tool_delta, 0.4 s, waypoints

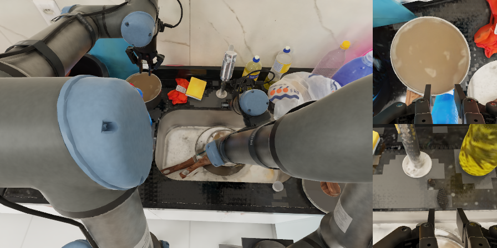R 197 742 505, 2 84 53, 100 0 -4, 28. L -165 582 564, -17 98 -3, 97 16 -20, 30. Camera 786, -1 87 49, 100 2 0

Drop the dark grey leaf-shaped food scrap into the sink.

R514499542500500500500 L500500500500500500499
